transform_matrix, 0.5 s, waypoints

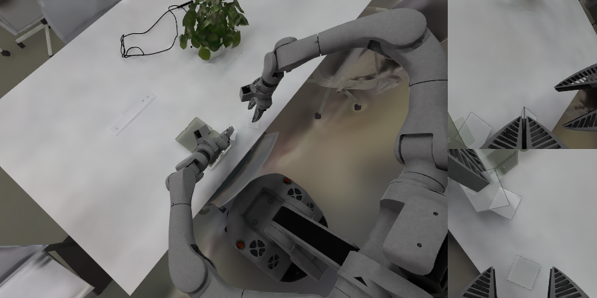R 498 -248 117, 5 15 -99, 79 -61 -5, 60. L 527 -127 119, 8 -82 -57, -46 -53 71, 1. Camera 308 199 1093, 18 -23 -96, -78 -63 0
right matrix: 0.613 0.788 0.051 0.498 0.776 -0.613 0.145 -0.248 0.146 -0.050 -0.988 0.117; gripper: 0.060
left matrix: 0.883 -0.463 0.079 0.527 -0.207 -0.535 -0.819 -0.127 0.422 0.707 -0.568 0.119; gripper: 0.001

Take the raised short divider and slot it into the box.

right matrix: 0.869 0.494 0.002 0.482 0.494 -0.869 0.000 -0.264 0.002 0.000 -1.000 0.056; gripper: 0.061
left matrix: 0.628 -0.776 0.053 0.538 -0.592 -0.522 -0.614 -0.065 0.504 0.354 -0.787 0.125; gripper: 0.000
